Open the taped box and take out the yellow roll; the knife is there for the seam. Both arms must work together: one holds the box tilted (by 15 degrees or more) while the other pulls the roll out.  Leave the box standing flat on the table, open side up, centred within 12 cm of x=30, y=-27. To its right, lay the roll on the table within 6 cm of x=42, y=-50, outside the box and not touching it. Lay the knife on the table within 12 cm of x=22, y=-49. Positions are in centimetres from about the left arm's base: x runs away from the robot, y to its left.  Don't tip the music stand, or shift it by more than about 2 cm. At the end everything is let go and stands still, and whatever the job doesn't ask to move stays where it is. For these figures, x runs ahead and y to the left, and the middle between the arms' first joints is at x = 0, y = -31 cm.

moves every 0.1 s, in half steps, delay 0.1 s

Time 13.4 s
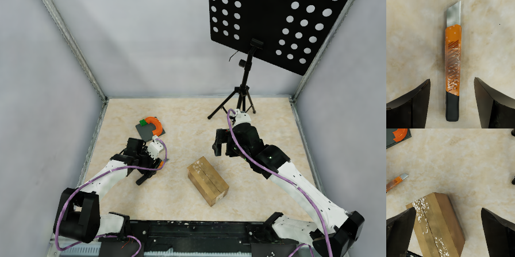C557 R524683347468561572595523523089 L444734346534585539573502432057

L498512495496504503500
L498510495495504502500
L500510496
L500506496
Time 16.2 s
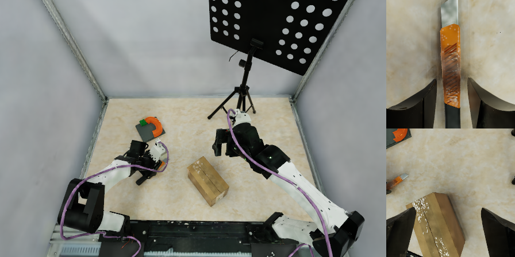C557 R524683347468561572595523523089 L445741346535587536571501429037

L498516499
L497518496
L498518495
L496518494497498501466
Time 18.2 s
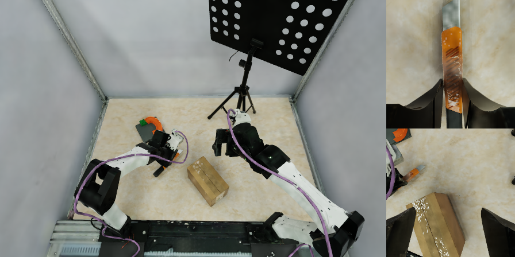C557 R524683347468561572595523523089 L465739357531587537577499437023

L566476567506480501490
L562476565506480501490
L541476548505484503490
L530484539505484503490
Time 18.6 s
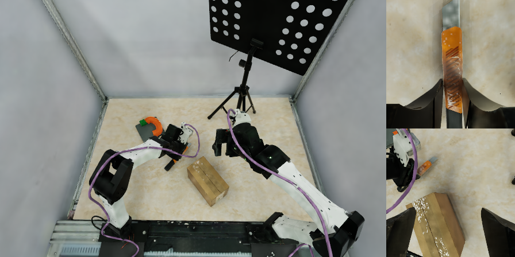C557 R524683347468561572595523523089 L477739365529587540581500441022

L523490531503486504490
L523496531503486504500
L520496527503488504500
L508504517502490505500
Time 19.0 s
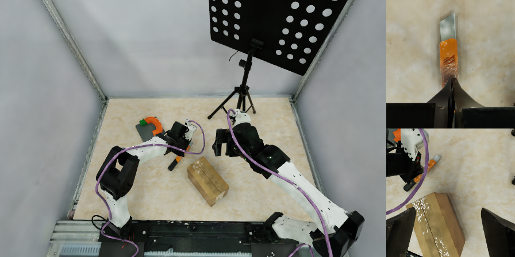C557 R524683347468561572595523523089 L482739369529586542584499445000

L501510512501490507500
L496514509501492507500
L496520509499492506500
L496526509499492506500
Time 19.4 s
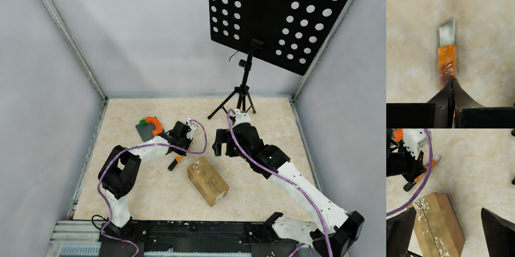C557 R524683347468561572595523523089 L483739370528586544585499447000

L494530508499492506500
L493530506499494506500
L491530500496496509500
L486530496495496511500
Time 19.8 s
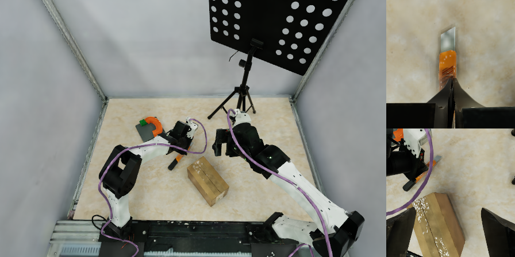C557 R524683347468561572595523523089 L484739372529584546586499449000

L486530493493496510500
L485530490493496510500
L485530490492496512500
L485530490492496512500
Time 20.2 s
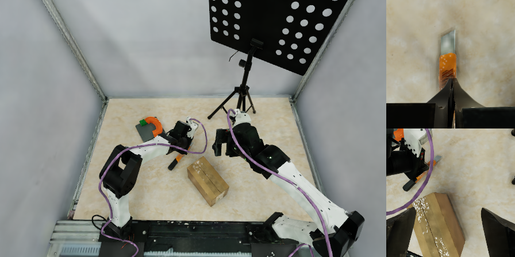C557 R524683347468561572595523523089 L484739373529584547586499449000

L483528490492496512500
L492508494492500512500
L498488499492506512500
L487486490492506512540
L477486478495504511540
L467492471498504508538
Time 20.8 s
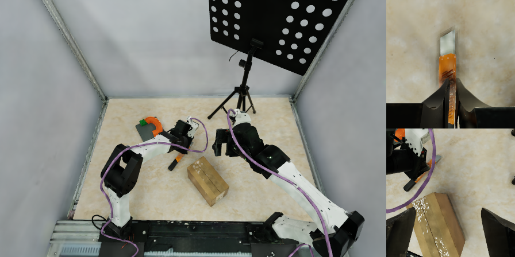C557 R524683347468561572595523523089 L485739373528585544586499449023

L457498464499502511508
L461512470500502509500
L469524481499502511500
L476524489498502510500
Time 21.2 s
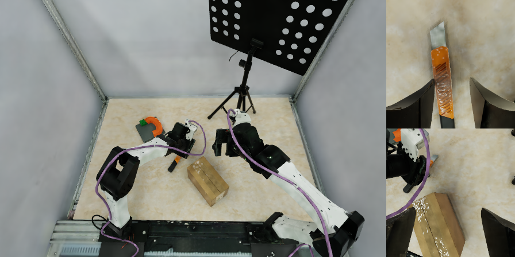C557 R524683347468561572595523523089 L483739369529585545585499448045

L476532489495500511500
L477540487495500511500
L477538487495500511493
L477538483492500512493
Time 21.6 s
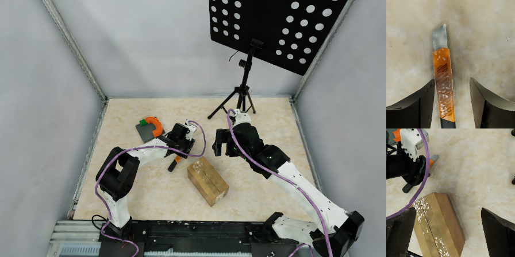C557 R524683347468561572595523523089 L483739370529583547585500448044

L476538480490502511495
L479538479489502510500
L480536477489502510500
L480538477489502510500
L480536477489502510495
L480536477489502510495
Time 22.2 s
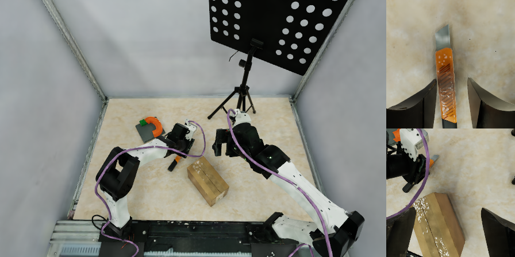C557 R524683347468561572595523523089 L482739371528583548585501448039

L480538477489502510500
L481538475487502509500
L481536475487502509500
L481536475487502509500
L481536475487502509465
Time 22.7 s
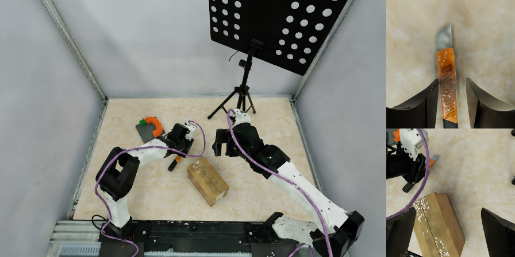C557 R524683347468561572595523523089 L482739371528583549585502448035

L481536475487502509465
L482536474487502509479
L478540472486502511500
L473540472485500513500
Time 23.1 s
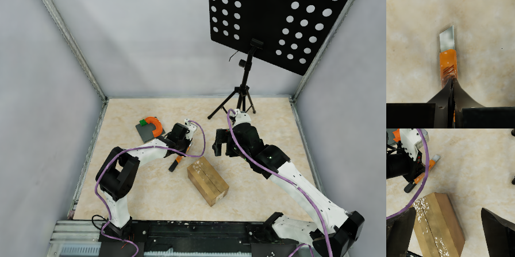C557 R524683347468561572595523523089 L483739371530582549585500447000

L473538472485500513500
L473538472485500513500
L477536478485494513500
L481534484485490513500
L481534484485490513500
L483534490485486513500
L484534492485482513500
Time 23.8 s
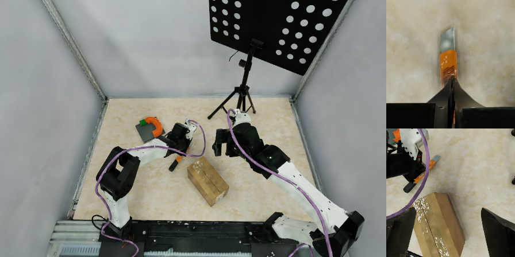C557 R524683347468561572595523523089 L483739372530582549586500449000

L484532492487484514500
L485534490487482514500
L485536490486482516500
L483536490487484514500
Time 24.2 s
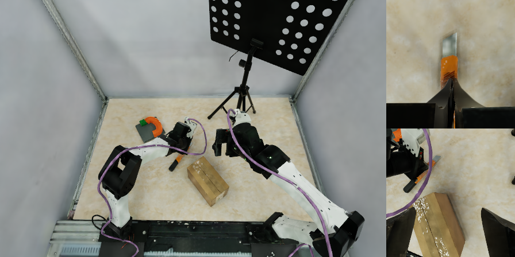C557 R524683347468561572595523523089 L484739373527582551589499454000

L482534487487488514500
L478534481486492516500
L478534481486494516500
L476534480486496516500
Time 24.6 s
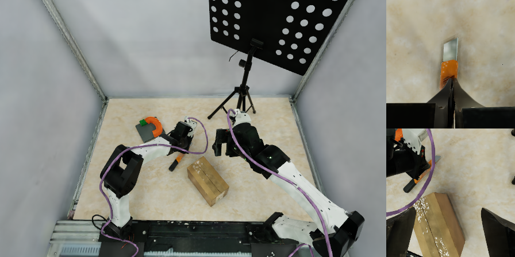C557 R524683347468561572595523523089 L485739375525582551591498458000

L476534480486496516500
L477534478486496516500
L477534478486496516500
L477534478486496516500
R480516510501508498493 L483508485490498511500
R457534522502518496493 L489484490495498506500
R438550533503526495495 L495458496499500502500
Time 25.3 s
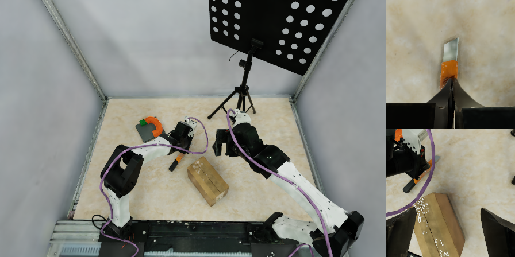C557 R523684347469562572595522522085 L485739375525582551591498458000

R448542531504524495500 L497458496
R453534538508530497493 L494432499498500499500
R454526542512534499493 L495406502498500495500
R438532546512536499495 L497382507498500490500
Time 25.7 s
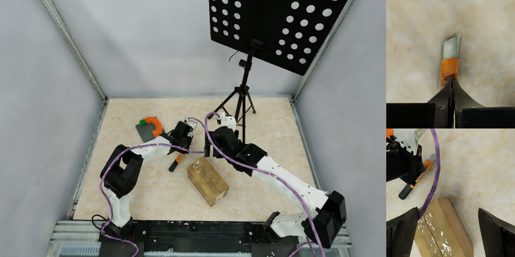C557 R515693350478565573598517514079 L484739373524584549591498458000

R449518538513530502500 L501386512502500490500
R447508541515532505493 L483394518499500484514
R446498545517534506493 L463412518492500483512
R431506552518536504495 L448418517485500480511
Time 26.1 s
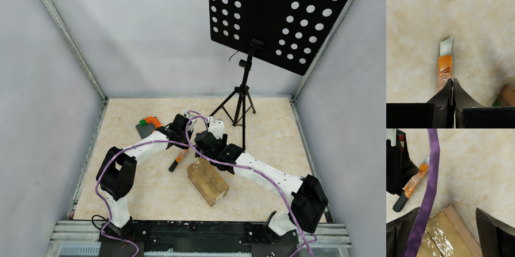C557 R507702353490566575599512503072 L485728374529584546590492457006

R444508540514528502500 L459424516492502485500
R451518534513530502493 L465422514493506481512
R450514536515532501493 L464422512491510478512
R438516542515536501495 L456418514488512474509
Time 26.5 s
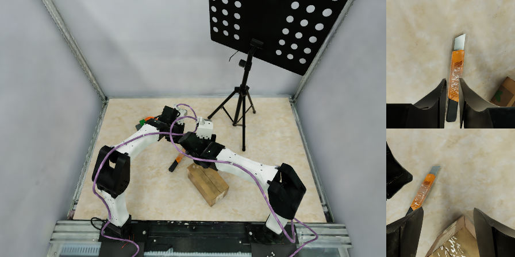C557 R498708359500563577599511492066 L478724377535585540590481461019

R456518528511528496500 L458424518494508480500
R464530520508530493493 L458434513492510481514
R468530520509532491493 L460444505485514480514
R453532529511536490495 L455442507481514475510
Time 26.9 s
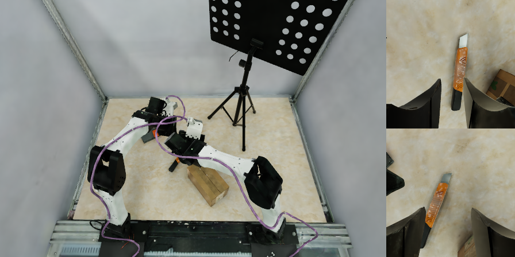C557 R488713364509561579597511481060 L471716381545582535587469462032

R462556520509538486500 L437440517478512472514
R482566509506538483500 L434448509475512473513
R502562501506536483500 L445450499475514473509
R515532496507528486500 L472460485483514481500
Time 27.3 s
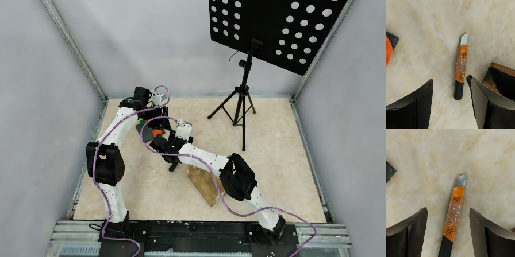C557 R478724369522560577594509466057 L461709387555579528582455465049

R520518494509524486500 L492470474488514488500
R519510492509520486500 L505476471493512492500
R516512494510518487500 L505476480498510495500
R518520491508516484500 L505476489500508496500
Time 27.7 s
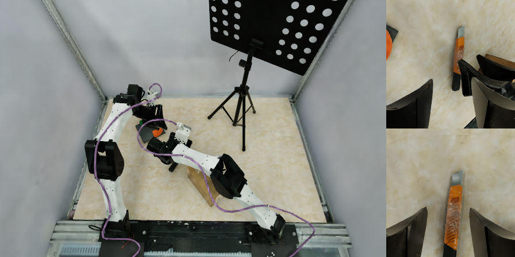C557 R478730370531559575589508456057 L458708386560577521579448466050

R519520487506514483500 L503478493502508496500
R516512490507512486500 L503480495502506496500
R515506492507510486500 L500490496
R517502492507508486500 L500498496
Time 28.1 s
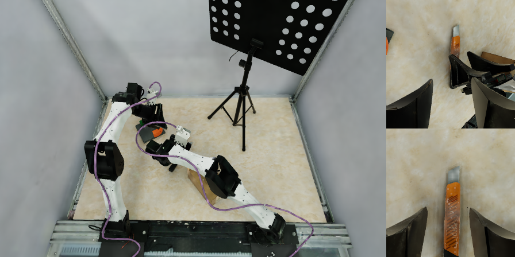C557 R478735370537558573587506450057 L459705385562576520577447464050

R514502493507508486500
R517500492507506486500
R515496492507504486500
R515492492506502487500
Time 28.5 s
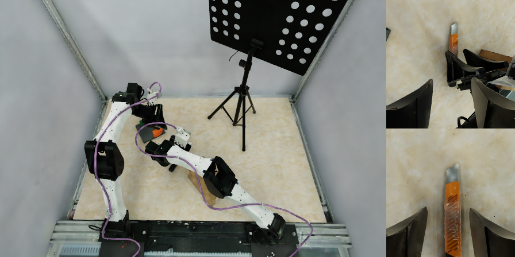C557 R478737370540557571585506447057 L459705384562576519576446463050

R512488493506500487500
R510488494506500487500
R510488494506500487500
R509488495505500489500
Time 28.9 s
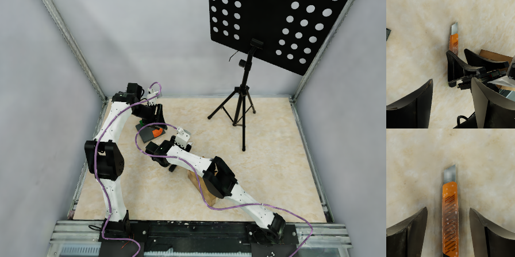C557 R479737369542556571584506447057 L459705384562576519576446463050

R509494495504500491500
R507496499
R505498503
hold
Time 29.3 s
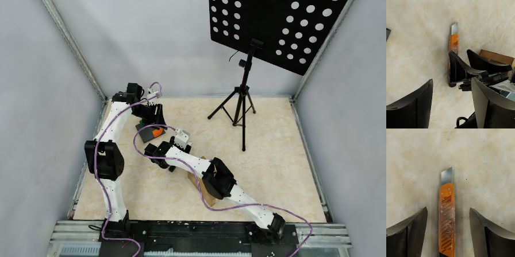C557 R480736369544553573585503447057 L459705384562576519576446463050

hold
hold
R494514499497500501487
R492524498498500499487
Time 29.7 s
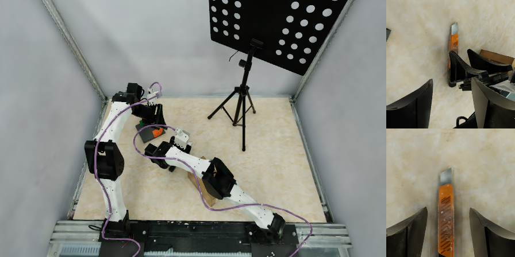C557 R480736369544552573585503447055 L459705384562576519576446463050

R490532498498502499491
R494534495
R494524493
R495518491498500499495
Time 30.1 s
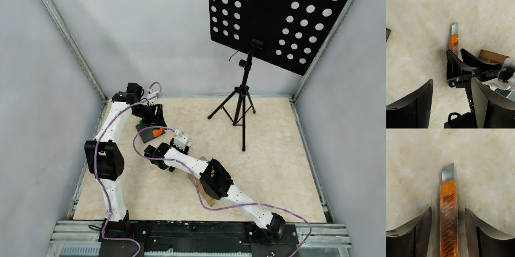C557 R479741369545552572584502446045 L459705384562576519576446463050

R494512493497500501495
R495516496
R497520496
R498516495
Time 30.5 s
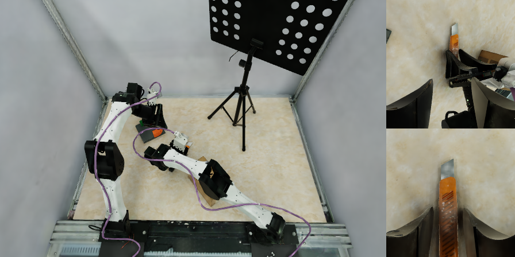C557 R479742369546552572584501446040 L459705385563576519576447463050

R497512496
R497512496
R497512496
R497512496
R497512496499500502494
R498512495497500501494
R498512495498500499495
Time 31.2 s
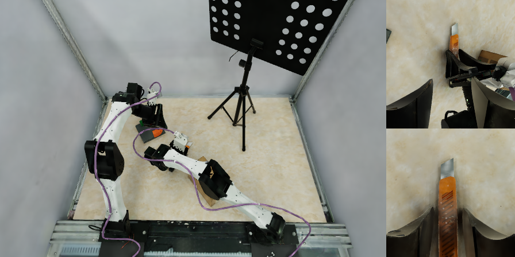C557 R479743369546552572584501446037 L459705385563576519576447463050

R498510495
R498508495
R497508496
R497508496497500501466
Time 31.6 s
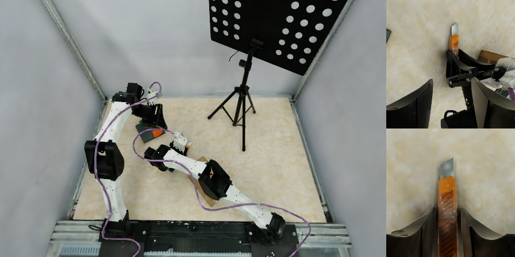C557 R479743369546552572584501446034 L459705385563576519576447463050

R497508496496500503466
R497508496496500503478
R497508496496500503477
R497508496496500503477
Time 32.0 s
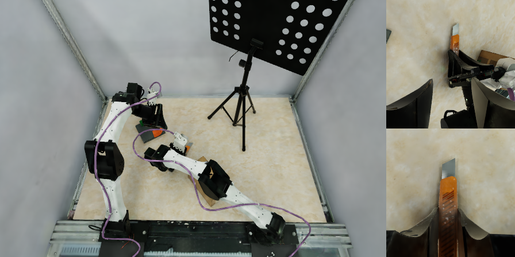C557 R479743368546551572584500446023 L459704385563576519576447463050

R497508496
R497508496
R497508496
R497508496
R497508496
R497508496
R497508496
R497508496
R497478496488500512490
R498450495481502522490
R498436495477502525490
R505414485471502533490
R514394480468502536490
R524378474465502541490
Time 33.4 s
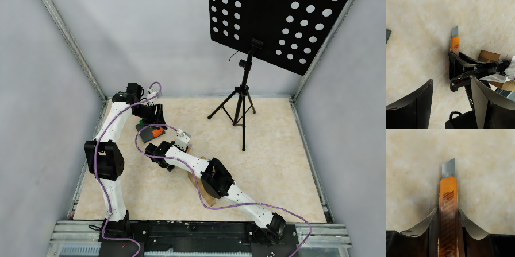C557 R478742366542564565583503444023 L459704385563576519576447463050

R530366474468504545490
R537364473471502544490
R538366476471504544490
R534370474473502543490
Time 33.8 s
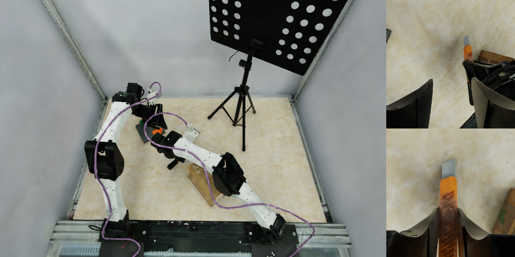C557 R481730360529583548580507440023 L459704385563576519576447463050

R533376472471502542490
R540386466472500535490 L520500476497500496500
R540390466473498534490 L538500452494500493500
R540400466478498527490 L550500437492502489500
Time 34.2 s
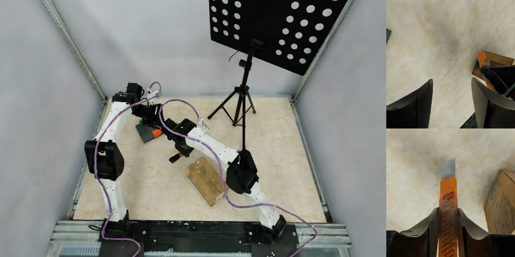C557 R483719358512594533575514435023 L459706384562576519576446464050

R540402466478498527490 L564486422493504486500
R541402464480498528490 L572468423500504480500
R540404466482498525490 L568466426501504478500
R544400463483498527490 L571468425500504478496
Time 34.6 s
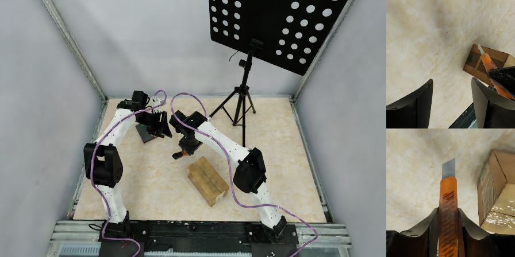C557 R486711353499598520572515432023 L465708374565575514575442468050

R544398463482498529490 L573472426498504477500
R543400465485498528490 L568480426495504478500
R546402458482498529490 L570480422493504477500
R550408451482498529490 L570478422496504476500
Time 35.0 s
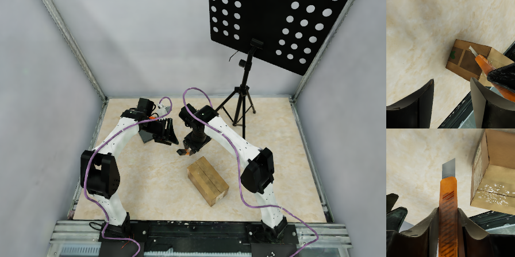C557 R489703350486599508568516428023 L474707364570571512570436470047

R551416449483498527490 L566478425495504478500
R554418442482498529490 L568476422496504476500
R557420436483498532490 L570474422496504476500
R555426435484498530490 L563480423495504478500
